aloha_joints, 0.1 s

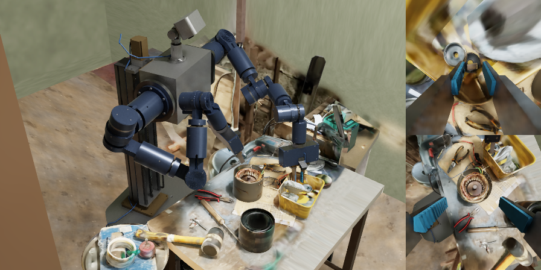R joints 157 -104 48 114 57 -129 -142, 396 -122 222, 24 35 -90, 83 -56 0, 81. L joints -147 -118 143 -37 -30 80 -9, 614 44 50, 15 -15 -98, -69 -72 1, 28. Torso joints 498. Base. Head 5 58. Camera 945 -1456 1295, -38 73 -56, 89 46 0
[-2.574, -2.059, 2.490, -0.637, -0.520, 1.398, -0.154, 0.31, 2.737, -1.816, 0.831, 1.988, 0.995, -2.256, -2.478, 0.88, 0.498, 0.000, 0.000, 0.000, 0.086, 1.012]

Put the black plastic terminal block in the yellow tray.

[-2.606, -2.048, 2.478, -0.697, -0.539, 1.468, -0.171, 0.32, 2.737, -1.816, 0.831, 1.988, 0.995, -2.256, -2.478, 0.87, 0.498, 0.000, 0.000, 0.000, 0.086, 1.012]
